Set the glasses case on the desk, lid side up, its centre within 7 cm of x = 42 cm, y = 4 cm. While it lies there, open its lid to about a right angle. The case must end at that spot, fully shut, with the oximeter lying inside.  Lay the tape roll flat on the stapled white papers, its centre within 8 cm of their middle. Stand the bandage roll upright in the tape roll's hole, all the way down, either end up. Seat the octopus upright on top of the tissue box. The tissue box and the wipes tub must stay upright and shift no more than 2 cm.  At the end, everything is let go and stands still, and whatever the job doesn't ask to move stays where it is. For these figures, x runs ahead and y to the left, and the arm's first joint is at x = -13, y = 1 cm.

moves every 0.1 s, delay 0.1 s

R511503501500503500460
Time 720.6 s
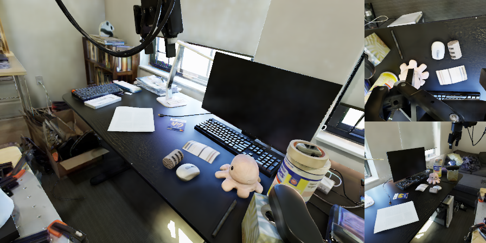C527 R491520361519598501439511578088e381446292

R522506501501505500460
R547511502502511499460
R569515503503516498460
R589520504503521498460
R601524506502523498469
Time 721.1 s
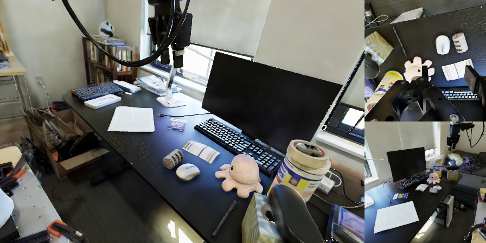C527 R501523361520598502446510584049e388443297

R607526507502524498479
R610527509502525499490
R610526509503525499500
R611526510503525499500
R611525510504525498500
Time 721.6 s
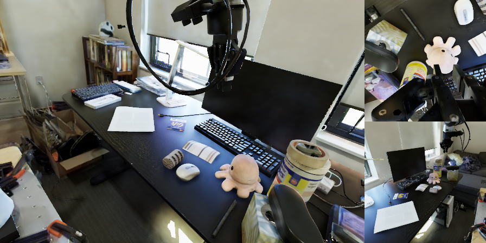C527 R535532362523597499473507596022e414441315

R611525510504525498500
R611525510504525497500
R611525510504525497500
R602523510503523497500
R592521509502520498500
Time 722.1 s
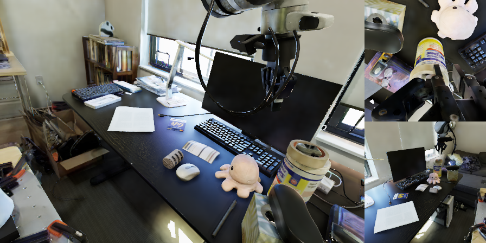C527 R571542364525597497502503600022e442452330

R571516508502516500500
R555510507501512500500
R535504505501508501500
R521499503501505501500
R511497502501503501500
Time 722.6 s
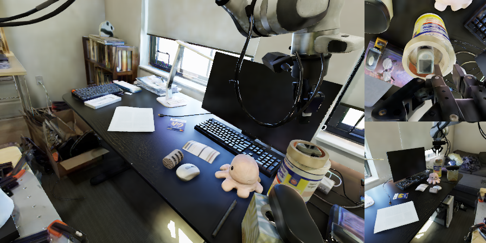C527 R592548366526596494518501598022e460467337

R505496500
R502496499
R501497499
R501498499
hold
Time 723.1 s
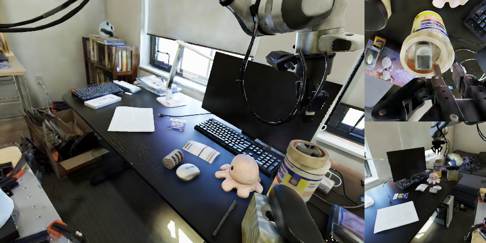C527 R593547366526596495520500598022e462469338

hold
hold
hold
hold
hold
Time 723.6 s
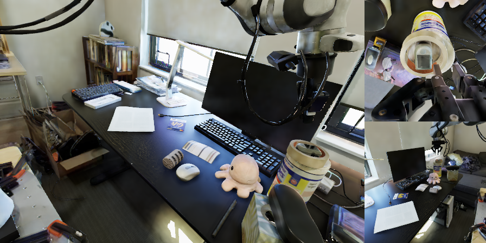C527 R594547366525597494520500598022e463470338

hold
R504508503
R509517506
R513526508
R516532509
R515530507
R515524505
R514518504
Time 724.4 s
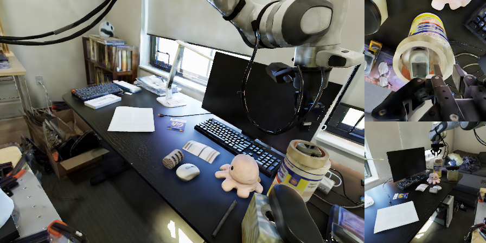C527 R596556368523597493521502598022e466476340

R513514503
R512514503501500497500
R511515503501500497500
R511515503501500497500
R511516503502500497500
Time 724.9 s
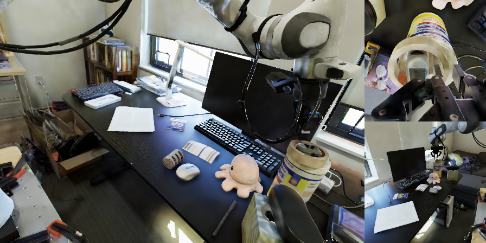C527 R598562368523597493521502598022e469480340

R511515502502500497500
R511515501502500497500
R509510501502499497500
R508506502502499497500
R507502503
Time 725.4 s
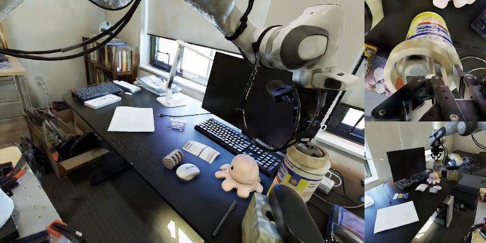C527 R599567367523597493522502598022e470483341

R506500504
R506500504
R505500504
R504501503
R502501502
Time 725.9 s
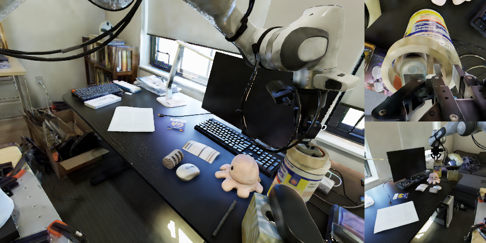C527 R601567367525597494522501598022e471483340

hold
hold
hold
hold
hold
R499499499499500501477
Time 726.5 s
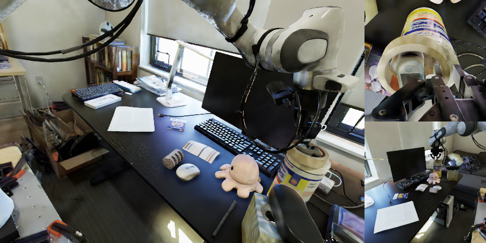C527 R601568368526596495521500598022e471483340

R499498499499500501477
R499498499499500501480
R499498499499500501488
R499498499499500501489
R499498499499500501489
R499490498
R499482498
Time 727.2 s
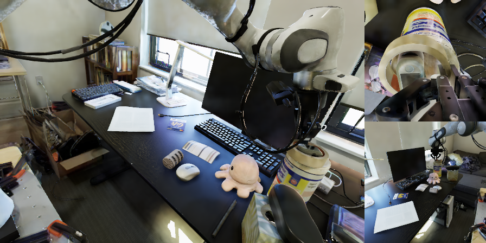C527 R601567368526597495521500598012e471483340

R499472498
R498464497
R497452496
R497443496
R485443504499497501490
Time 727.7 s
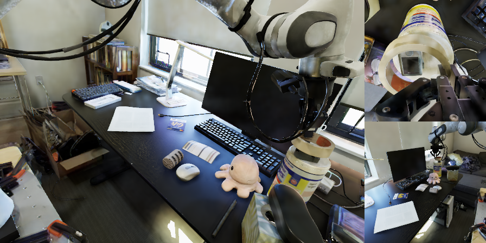C527 R602558368526597495521499598012e470481340

R474447513499495500490
R452474529498491501490
R431500542498488501490
R416520549498486502490
R409529551499484501490
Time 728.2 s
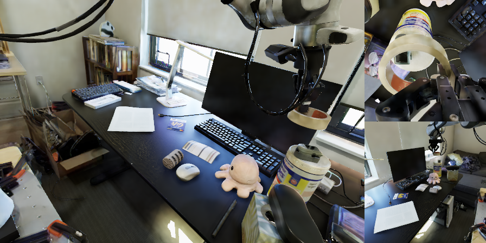C527 R593544378526596497512500599012e463472340

R406530547499484500490
R406528544500484500490
R407526541500484499490
R409525541500485499490
R411524541500485499490
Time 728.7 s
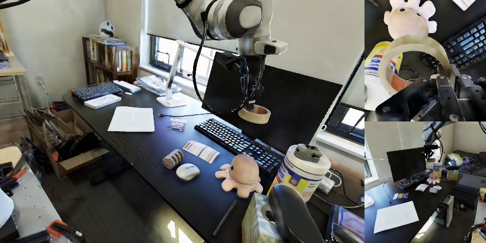C527 R564556401525597502490501600012e449460344

R413524541500485499490
R415524542501486498490
R416524542501487498490
R418524543501487498490
R419524543501487498490
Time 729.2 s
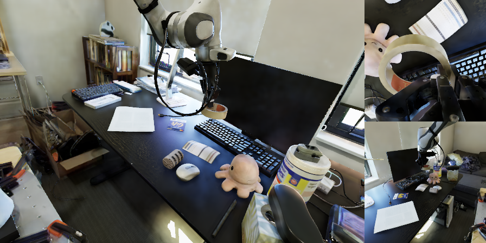C527 R534567421523597507469501595012e439455346

R421524544501487498490
R422524544502487499490
R423524544502487499490
R425525546502487499490
R427527547501487498490
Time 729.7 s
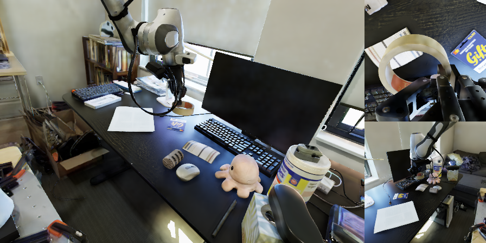C527 R504577441521597512449501586012e432455351

R428529549501488498490
R428530551502488499490
R429531552502487499490
R431530555502487499490
R433530557502487499490
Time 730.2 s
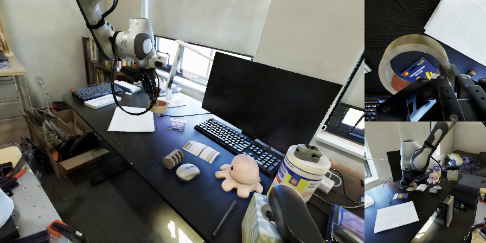C527 R474587460518597515433501574012e427459360

R433530559502487499490
R433531561502487499490
R439536557502489499490
R445541554502490499490
R466548539502494499490
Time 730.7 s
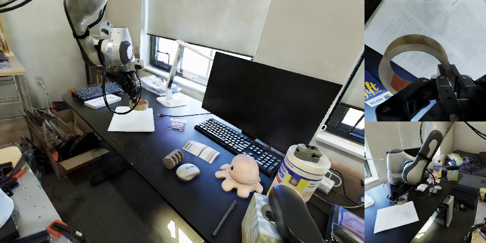C527 R447597479515597519419500559012e422469372

R483554526502498499490
R498548516
R506541510502502498490
R507530509502502498490
R505522508502502498490
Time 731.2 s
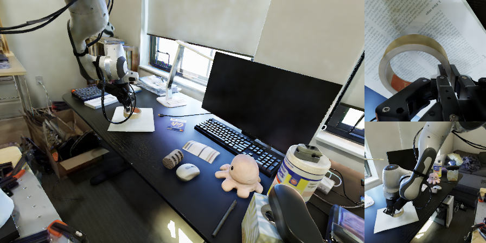C527 R439614485513597519416500555011e421481381

R503512507503502498490
R503506506503502498490
R503502505502502498490
R503501504502502498490
R503501504502502498490
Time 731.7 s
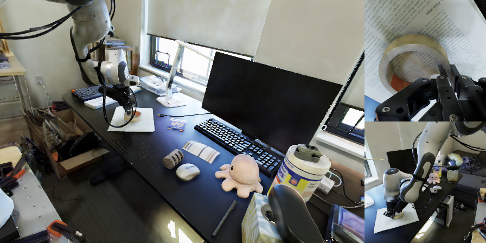C527 R440618486513597520416500554011e422485383

R503502503501502498490
R502502502
R501501502
hold
hold
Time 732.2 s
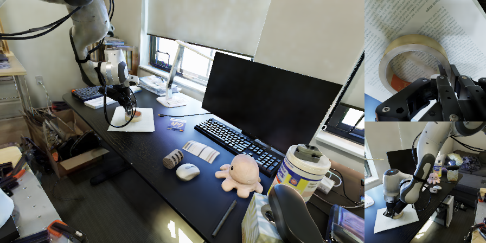C527 R440619487515597521417501556011e421485384

hold
hold
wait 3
R499499499500500500515
R499498499500500500515
R499498499500500500515
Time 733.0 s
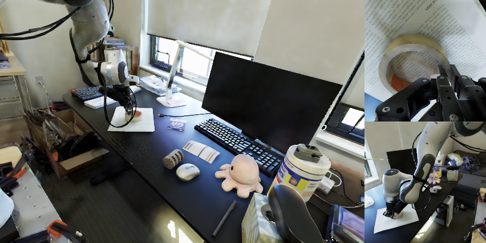C527 R440619487515597521417501556016e421485384

R499498499500500500506
R499498498
R499498498
R498488496
R496477494
R505465479497500502500
R513456463493500504500
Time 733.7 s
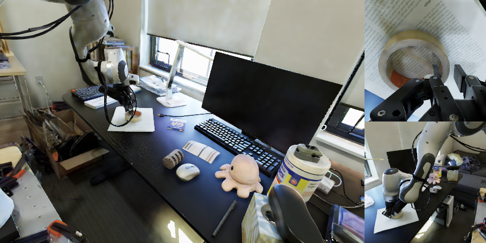C527 R441616488515596522417500556026e421484383

R532464440487500508500
R547473424482499512500
R557483415480498514500
R558489413479497516500
R555492415480496516539
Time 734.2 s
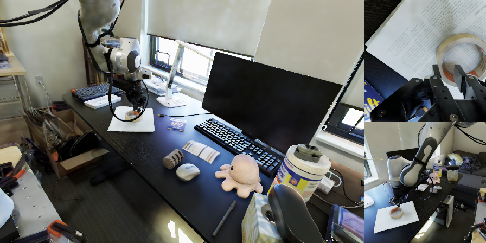C527 R458607470508599507419503558026e430474373

R550492419480496517539
R547491423481496517536
R547490427481497518526
R549489431482497518516
R552491434482497518507
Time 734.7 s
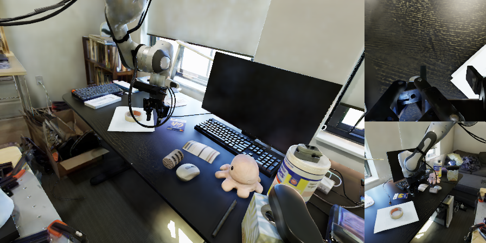C527 R483605439493598481418505556062e443472365

R554494437482497518500
R555498439483498519500
R550500448485498517500
R545501455487498516500
R533502469490498513500
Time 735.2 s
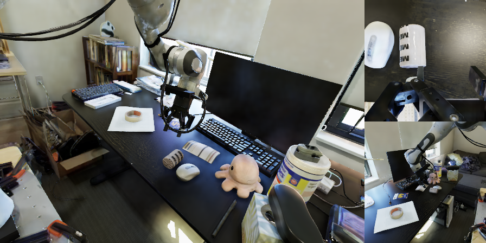C527 R505601412478588459417505556065e454479362

R524501479493497511500
R512501492496497508500
R504500499498497506500
R499499502499497505500
R497498502500497505500
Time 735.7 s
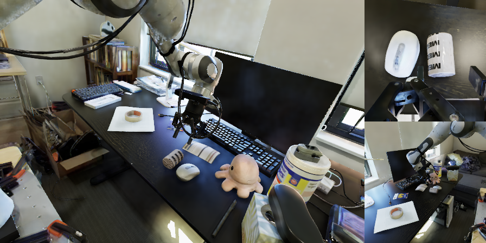C527 R514602405472583452417504555065e459488362

R496498502500497505500
R496498501500498505500
R496499502500498504500
R497500502500499503500
R497501502
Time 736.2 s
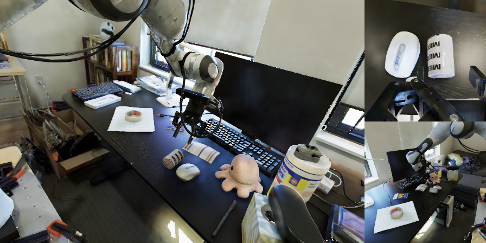C527 R513601405471582451415502553065e460489363

R497501502
R498500502
R498499501
hold
hold
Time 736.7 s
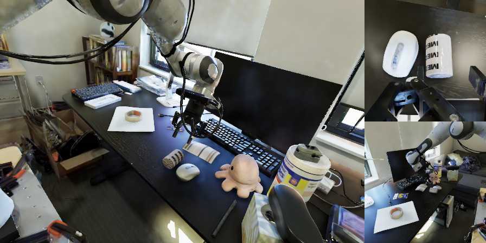C527 R513602405470582451415501553065e460490363

hold
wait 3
R498509496
R496518493
R494531489
R492543486501501500500
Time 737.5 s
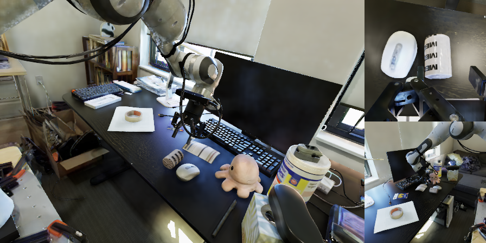C527 R512603405469581450415500553065e460490363

R493545486
R493542486
R495534488
R496528490501501497500
R498518494501500497500
